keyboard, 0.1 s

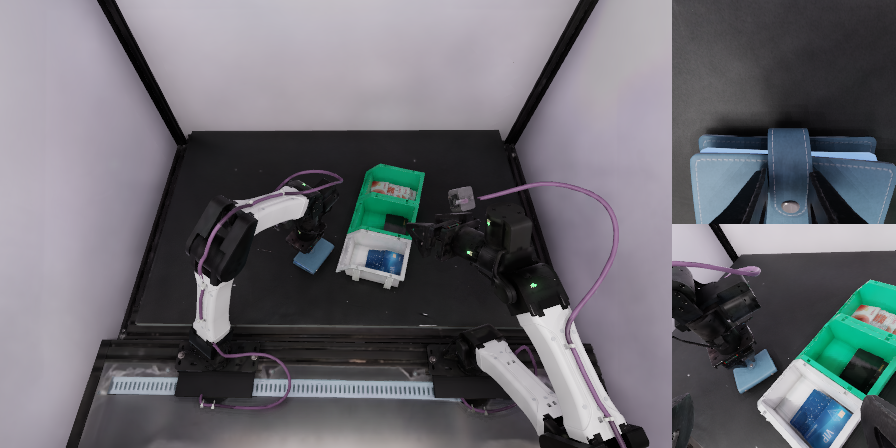R 175 659 393, -59 43 68, 81 37 46, 82. L -98 930 483, -8 100 2, 55 3 84, 19. Camera 965, -1 86 51, 100 2 0

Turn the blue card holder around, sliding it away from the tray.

R> a7 f8 s7 k1 q2 l2 x6 L> a1 s1 e3 x13
